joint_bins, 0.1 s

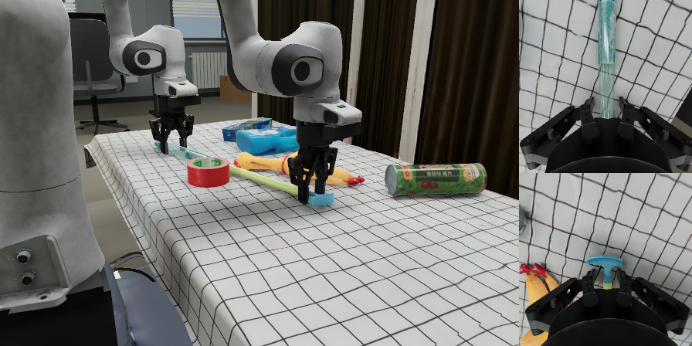R joints 6 22 1 -137 -2 159 37, 493 -184 28, 0 0 -100, -95 -30 0, 45. L joints 9 7 -1 -165 1 172 35, 338 298 28, 0 0 -100, -95 -30 0, 51. Camera 25 -843 337, 44 84 -32, 89 -46 1

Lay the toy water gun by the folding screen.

128 122 128 127 128 123 128 193 128 119 128 127 127 121 128 194
